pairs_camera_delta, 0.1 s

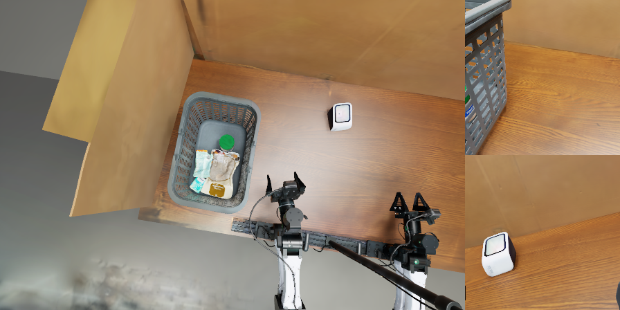R 704 162 1108, 1 -99 17, 94 7 33, 99. L 188 82 1056, -11 -91 39, 99 -12 0, 98. Camera 1315, 0 -14 -99

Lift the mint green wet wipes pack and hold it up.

L: position x=-19 y=-10 z=-55 rotation rx=-5.9 ry=-3.2 rz=-1.5 grip=-8
